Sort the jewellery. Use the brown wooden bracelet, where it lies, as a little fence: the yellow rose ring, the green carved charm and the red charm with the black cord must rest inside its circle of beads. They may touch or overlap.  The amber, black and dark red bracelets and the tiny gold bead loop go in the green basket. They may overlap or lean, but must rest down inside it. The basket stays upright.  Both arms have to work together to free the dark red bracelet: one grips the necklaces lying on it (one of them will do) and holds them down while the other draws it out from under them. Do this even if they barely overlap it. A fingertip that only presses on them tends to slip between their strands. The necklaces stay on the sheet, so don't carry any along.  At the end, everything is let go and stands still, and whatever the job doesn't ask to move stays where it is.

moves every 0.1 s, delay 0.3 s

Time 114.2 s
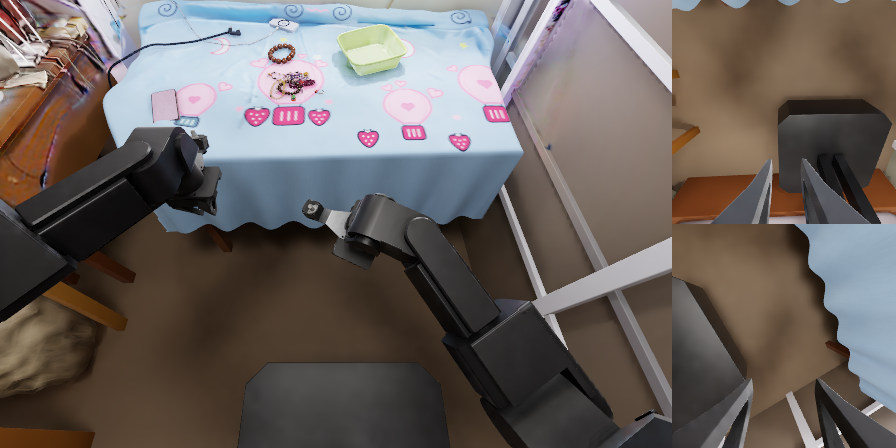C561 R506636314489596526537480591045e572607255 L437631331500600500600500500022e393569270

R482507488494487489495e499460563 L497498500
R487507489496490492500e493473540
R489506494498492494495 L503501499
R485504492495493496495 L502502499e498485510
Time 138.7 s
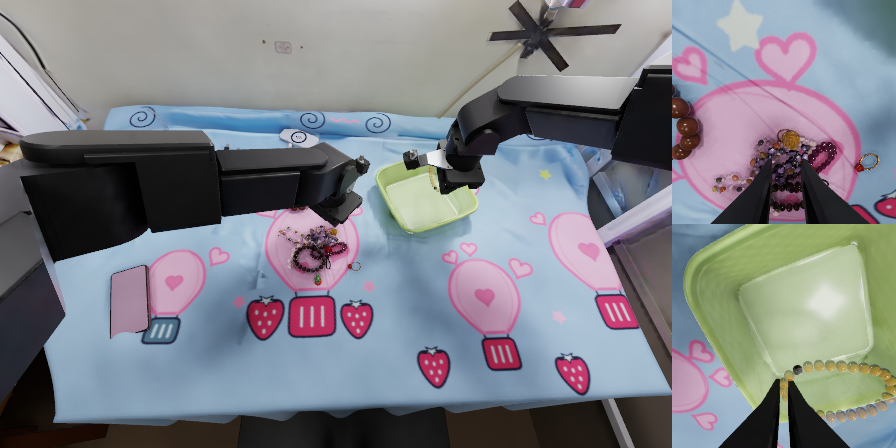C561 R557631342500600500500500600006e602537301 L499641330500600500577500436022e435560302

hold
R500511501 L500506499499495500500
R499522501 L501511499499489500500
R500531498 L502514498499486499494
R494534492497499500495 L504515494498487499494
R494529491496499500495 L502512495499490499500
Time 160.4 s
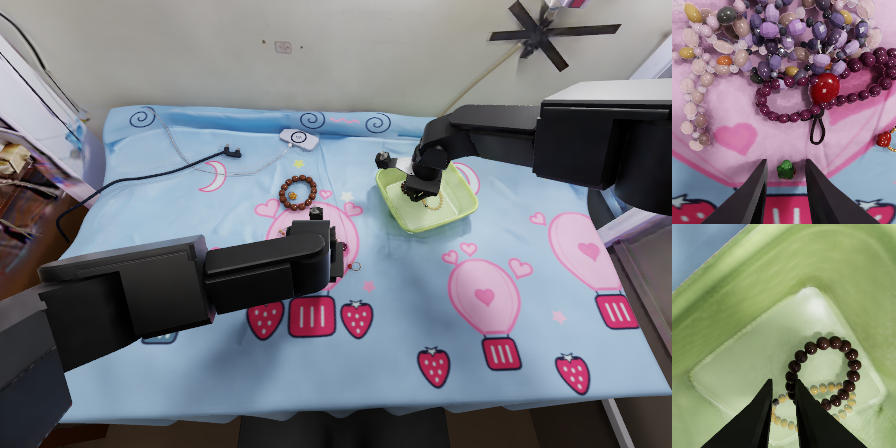C561 R547647350500600501529499596017e585548306 L491651302500600500600500501029e428586280

L500500500500500500491
L500500500500500500491
L500500500500500500491
hold
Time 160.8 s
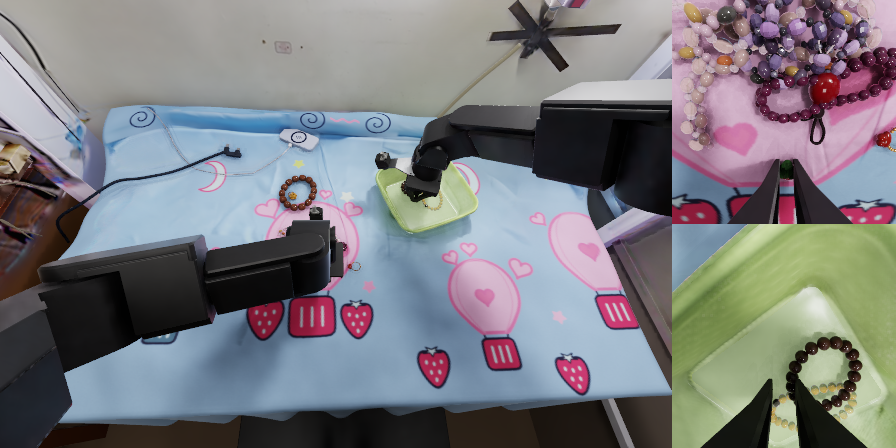C561 R546647350500600501529499596017e585548306 L491651302500600500600500501010e428585281

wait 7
L501490503
L503481506
L504470511
L504461514503502498491
L500471521503502498491
L495483528502502499491
L489492534
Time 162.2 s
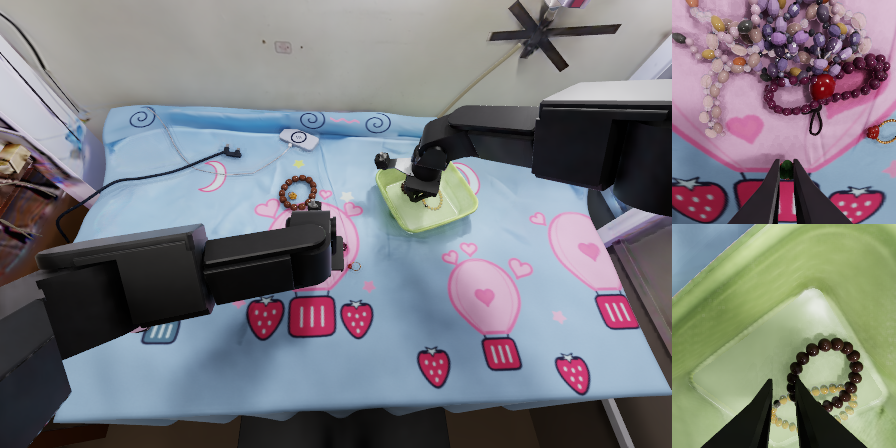C561 R546647350500600501529499596017e585548306 L492643304500600498600500503010e428582285

L484494541502498502491
L483496542502497502491
L483496541502498502491
R500487500 L484496540501498502491
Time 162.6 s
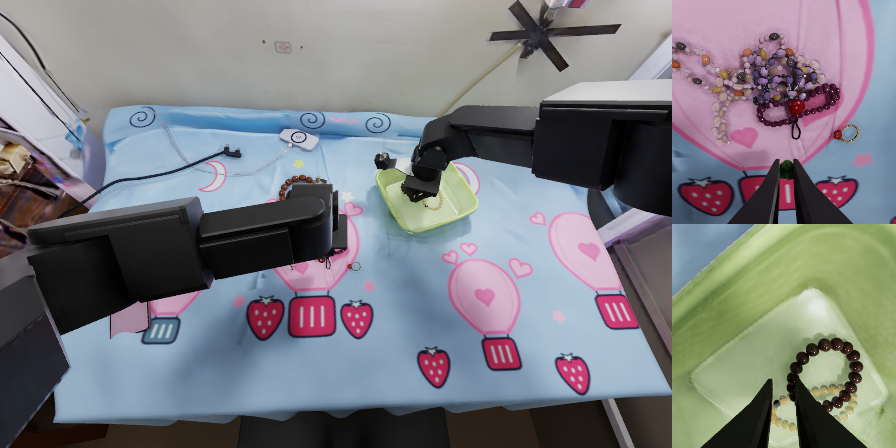C561 R547647350500600501529499596017e585548306 L493639314502600499600498498010e428576289

R500474500 L485495541501498502491
R496461500 L485495542502497501491
R500453505 L487495540502497501491e503481515
R491460497502498503506 L490494539e506480516
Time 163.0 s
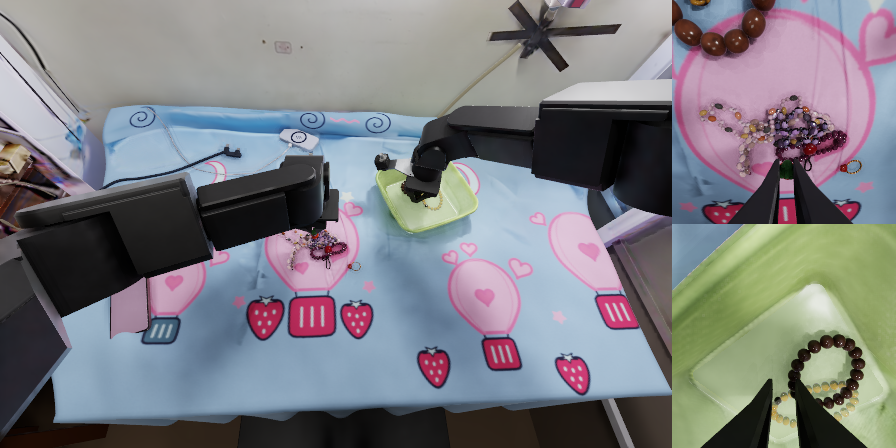C561 R546646347502600499527500596017e586546306 L488639327501600499600499499010e427571293

R480472485501494503506 L488492542502500502491
R472485474499491503510 L488497540
R471490472499491503507e506504496 L487500538501498502491
R474493473500492502510e505507496 L489504534501498502491
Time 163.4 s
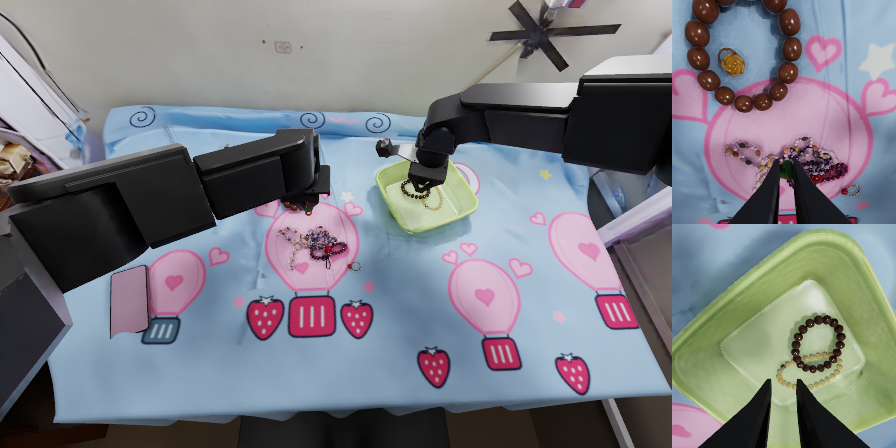C561 R544633345503600501525499597022e592541305 L485637340502600499600498499010e429566297

R472496472500493503507 L491506531502498501491
R474499468499492502510 L493504519
R473499469500491502507 L494499509
R473501469500491502507 L497495505
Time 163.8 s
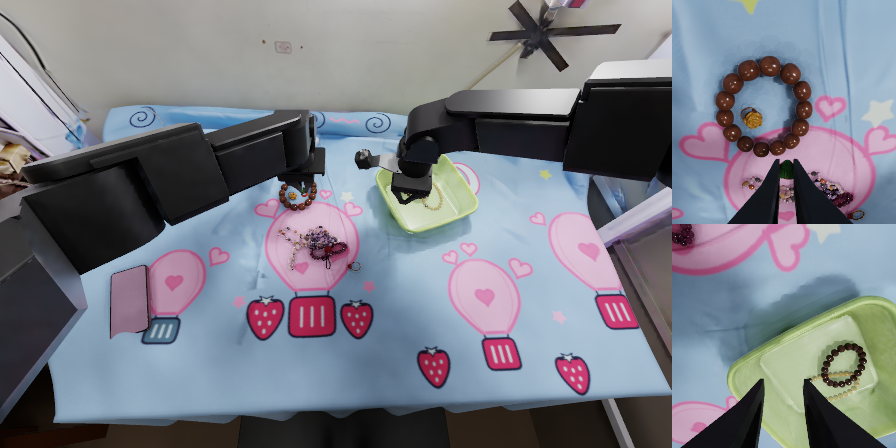C561 R534631336501600501515499599033e592542305 L482640352501600499600499499010e434564300

R470503466499491501500 L499495505
R471506467498491501500 L499495505
R472507469499492502500 L498495505
R483505481500496501500e493513498 L498495505
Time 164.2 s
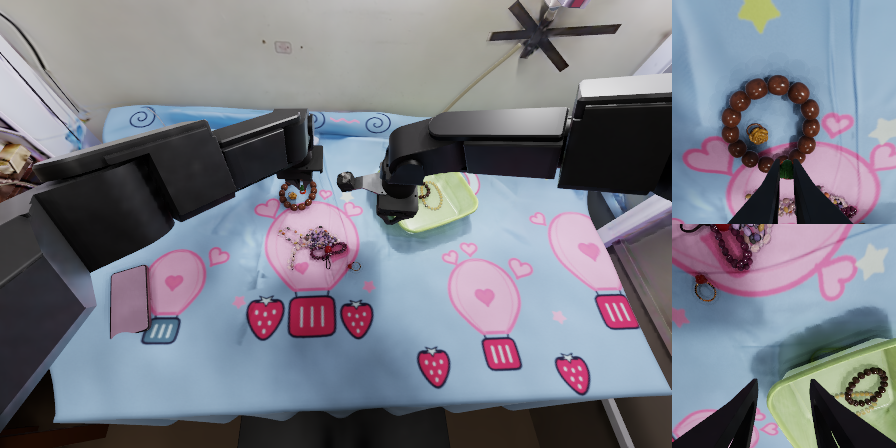C561 R525632325501600501506499600041e590545305 L481641353500600499600500500010e435564301

R487506482499496501500 L498497503
R487507485499497501500 L498499502
R484505486499497501500
R486504488500497501500
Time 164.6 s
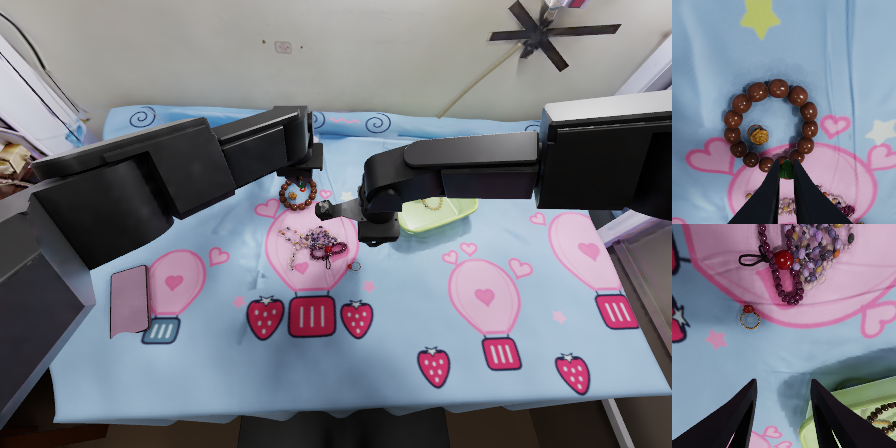C561 R518635317501600501498500600041e586550305 L481640354501600500600499501010e435563301

R491505490
R495506491
R494505492
R494504493 Le501495503
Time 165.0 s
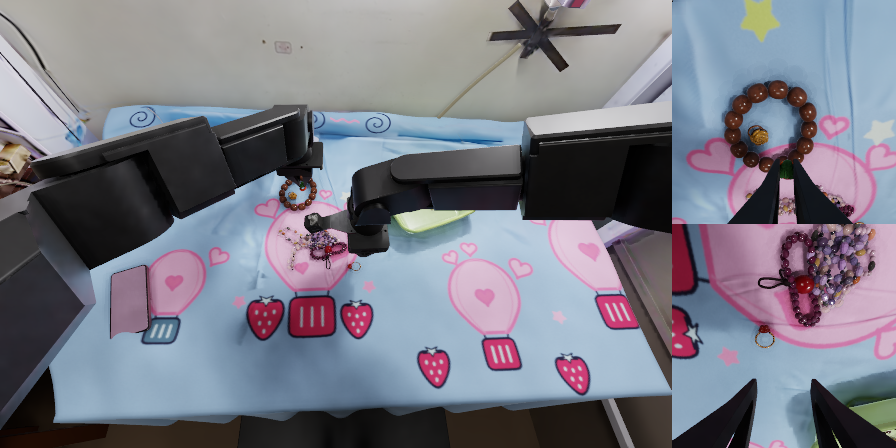C561 R514638313500600501496499600041e583553305 L481640354501600500600499500010e435563301

R495504494 Le501495503
R496505494 L498499501
R496505495
R497502497 L501501498
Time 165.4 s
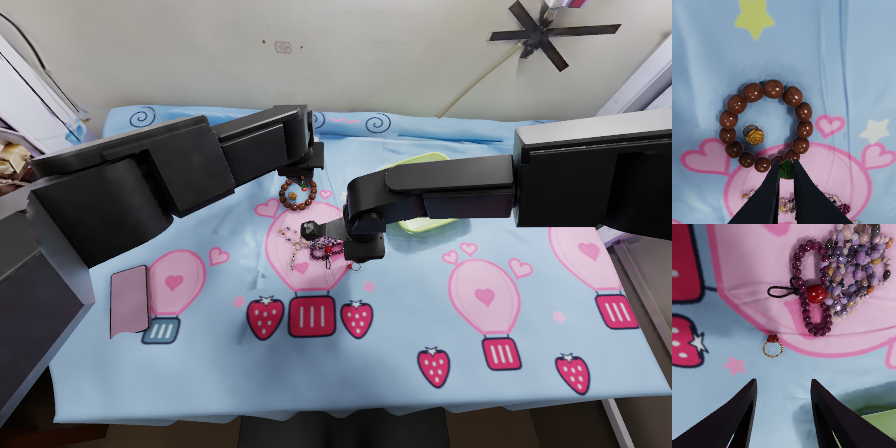C561 R512640311500600501495499600041e581555304 L482640354502600500600498500010e436562302

R498500499 L500501498
hold
hold
hold
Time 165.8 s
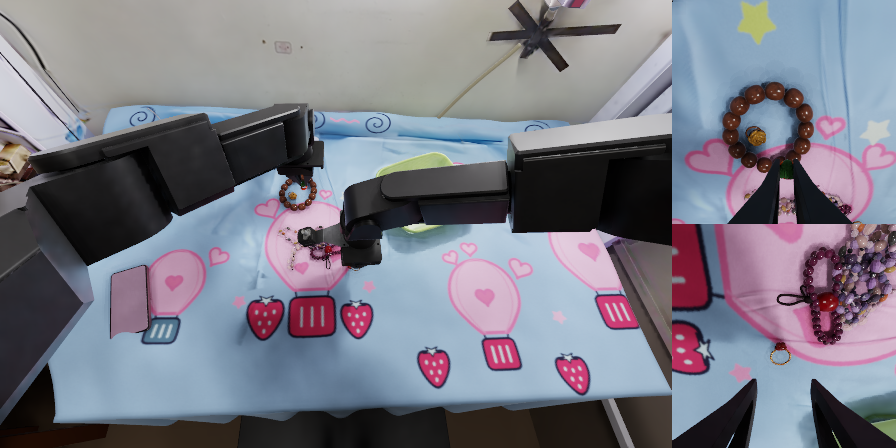C561 R511641309500600500495500600041e581556304 L482640354501600500600499500010e436562302

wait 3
R499510498500501500500 L498509501
R499517497500503501500 L497516501
R501519495 L496518498
R503515497 L498519496497499500491
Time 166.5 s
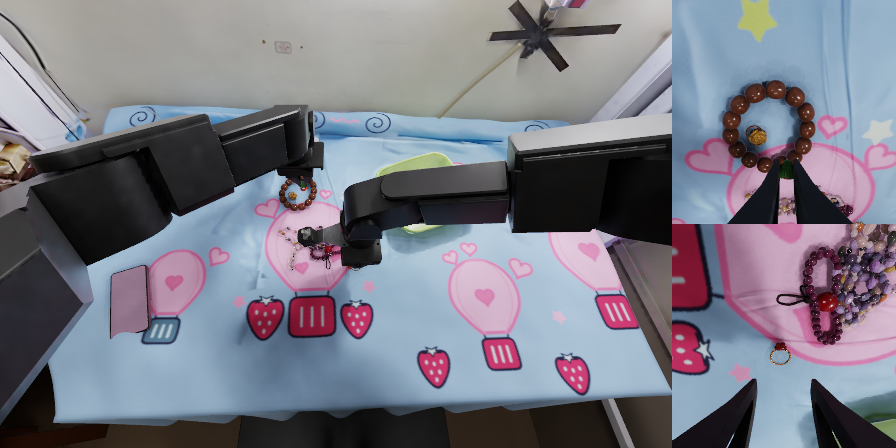C561 R510641310499600501495499600041e580557304 L482640355501600501600499499010e436562302

R502511501500502499500 L504520493497500499491
R500508501 L505517493
R501508499 L505515493
R501506500 L504514494
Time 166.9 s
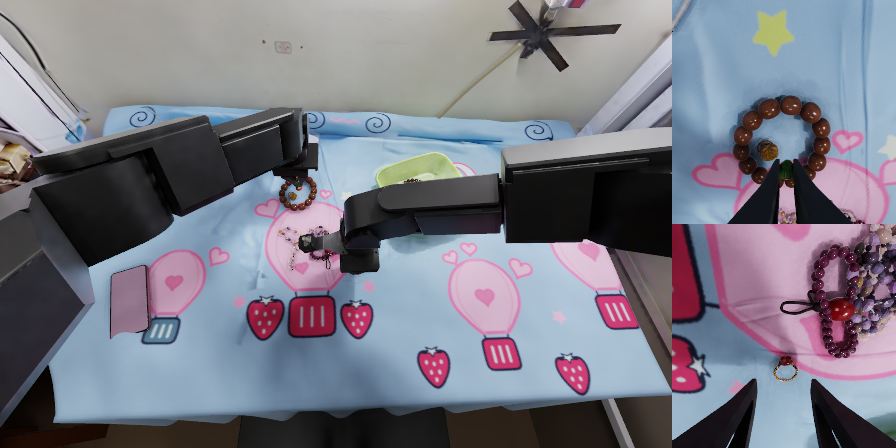C561 R510647309499600500498500600041e579560303 L479644356500600501600500500010e437563302

R502506501 L505514494
R501505500 L506513493
R501507499 L506510494
R501508499 L506507494
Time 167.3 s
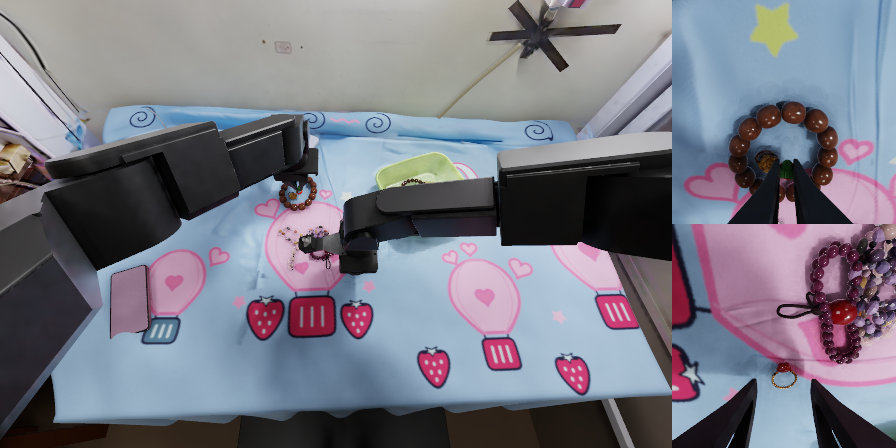C561 R510649309499600500499500600041e578561302 L478647356500600501600500500010e438564301

R502507499 L506506494
R502504500 L506506494
L506506494
L505505495
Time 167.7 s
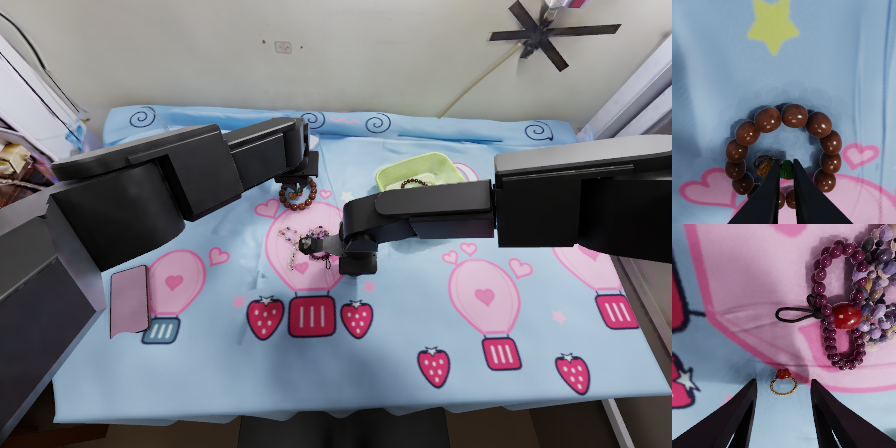C561 R510650308499600500499500600041e578562302 L478648356500600501600500500010e439565301

L503502498
L501500500
hold
hold
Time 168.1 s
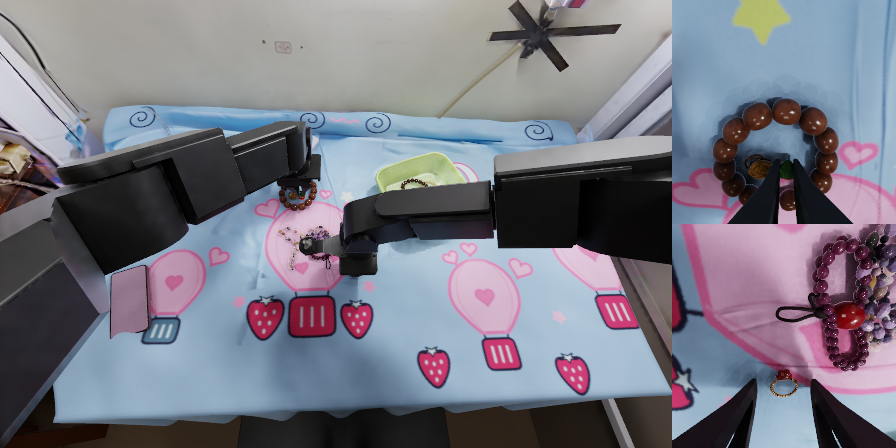C561 R511651308499600500499500600041e578562302 L480650355501600500600499500010e440565301

hold
R500501499 L500500500500500500514
R500502499500500499500 L500500500500500500510
L500500500500500500508
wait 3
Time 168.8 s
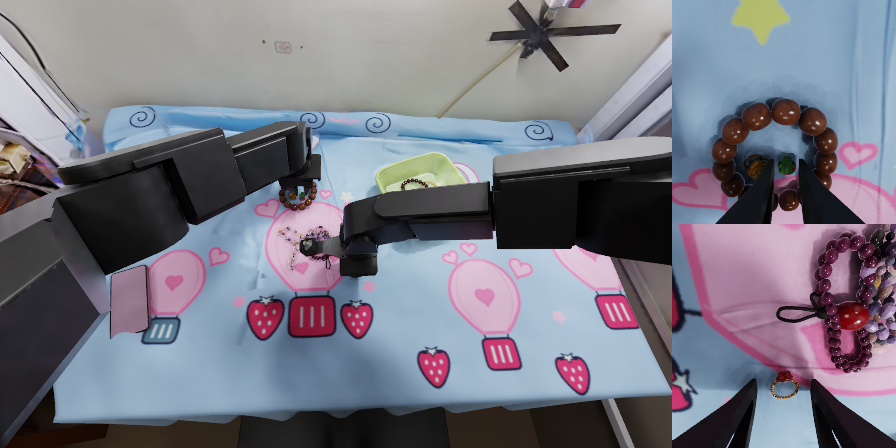C561 R510651308500600500498500600041e578562302 L480650355501600500600499501019e440565301

R500501500500500500469
R500500500500500500469
R501501501500500500480
R502501502501500500494
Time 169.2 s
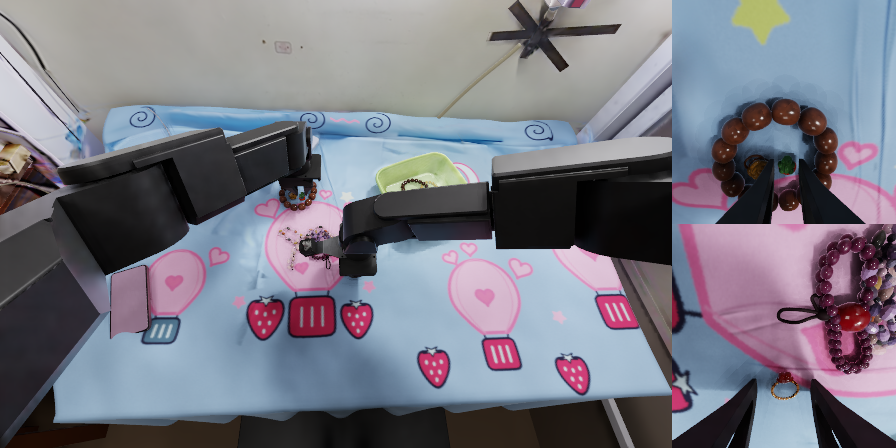C561 R510651308500600500498500600031e577562302 L480650355501600500600499501019e440565301

R502501502501500499494
R502500502500500499494
R502500502500501500504
R501501502
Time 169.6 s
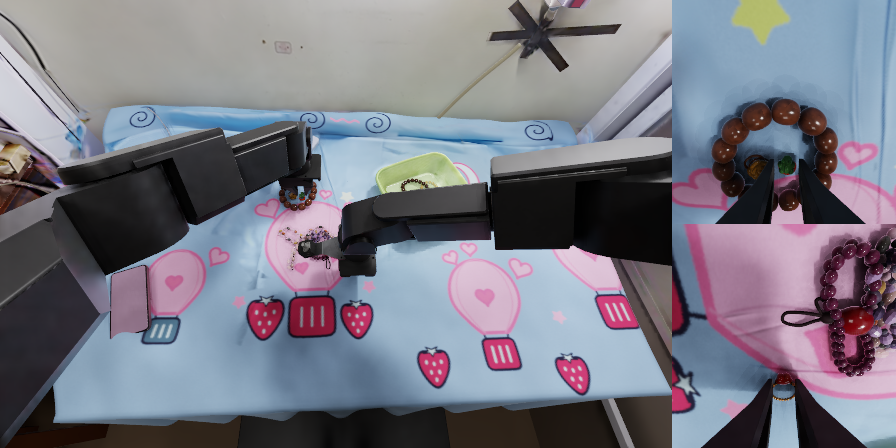C561 R510651308500600500498500600017e577562302 L480650355501600500600499501019e440565301

R502500502
R502500502
R502501502
R502501502
R502501502
R502500502
R502501502
R502501502
R502501502
R502500502
R500490505
R498479508
R499466509
R500456511
R511461518
R522472521
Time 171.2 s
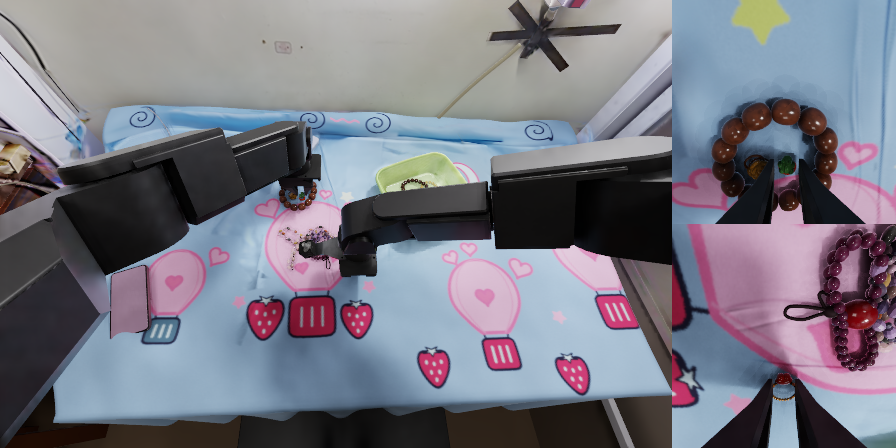C561 R510648307502600499498501600017e578560303 L480650355501600500600499501019e440565301

R528478525
R528478527
R527480529
R529483531
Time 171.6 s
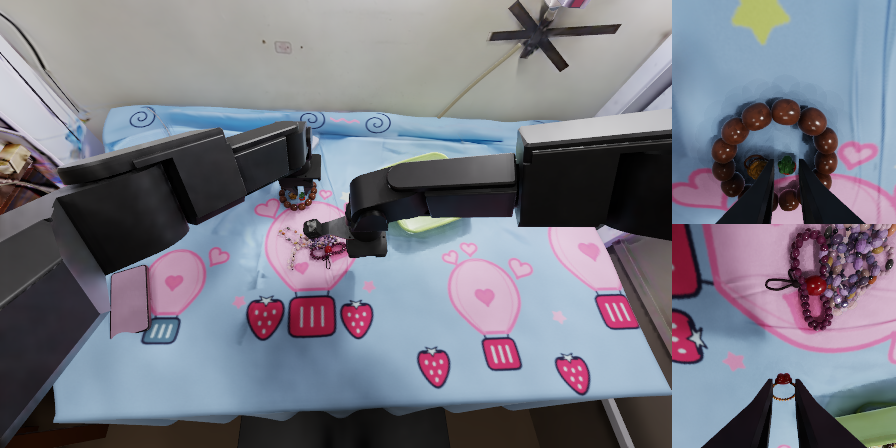C561 R516638313501600499497501600017e584553304 L480650355501600500600499501019e440565301

R530486532 L500489501
R530487533 L500477503
R530489534e515489497 L504468499
R530491534501503500500e513490497 L504463496
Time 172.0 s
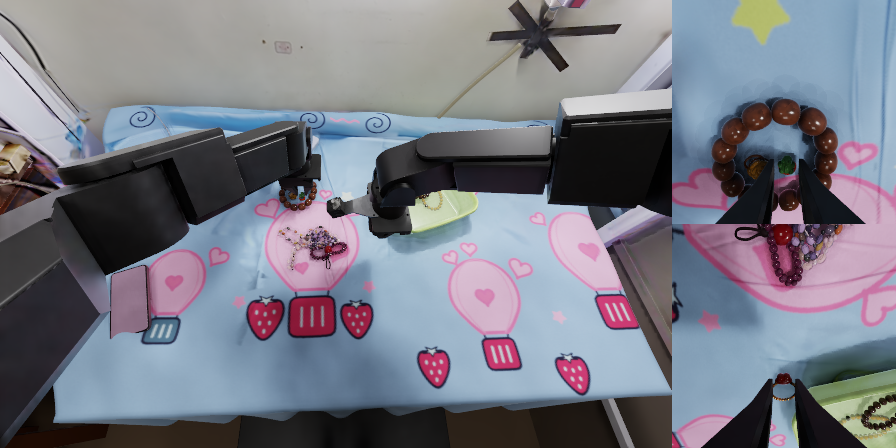C561 R526634322501600499495501600017e591547304 L480650354500600499600500502019e439565301

R531493535502503500500 L506472487503501500505
R533494535502502500500 L512485477503502501505
R531492534502503500500 L517493470502503501507
R529493531503503499500 L516498466500503500505
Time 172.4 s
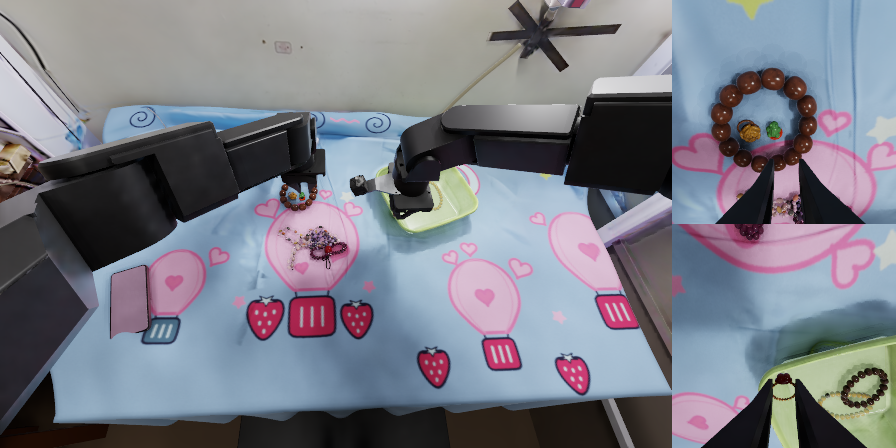C561 R535633331500600498495502600017e594543304 L483640350502600498600498504020e436564301

R519493520502502499500 L507501476
R510493511 L503501481
R504493506 L500499485
R503493505 L503501482
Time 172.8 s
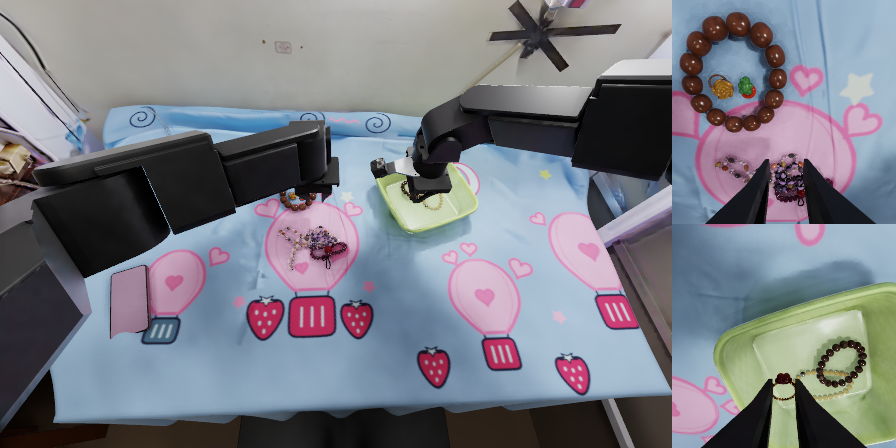C561 R544632340500600499497501600017e595541304 L491639339502600499600498501026e435565300

R503493505 L502502484
R503495504 L500503488
R502497502 L499504492
L499505492
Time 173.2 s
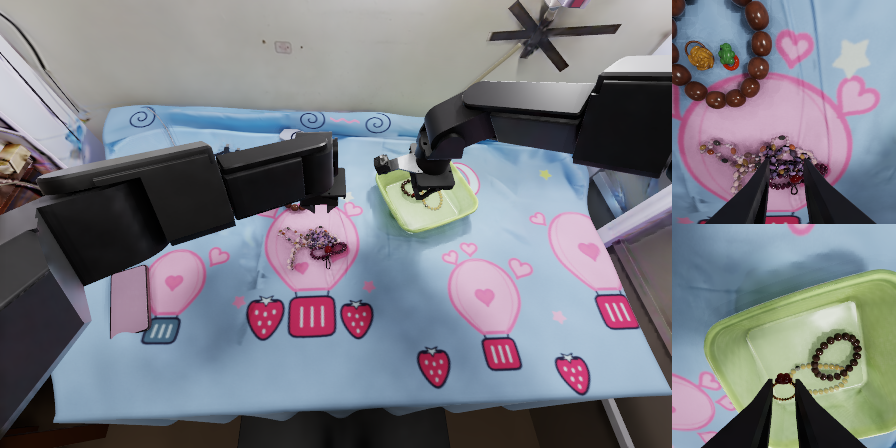C561 R544631341500600500497500600017e595541304 L493639334501600498600499502026e434568298

L499504492
L501503492
L501503493
L500503494
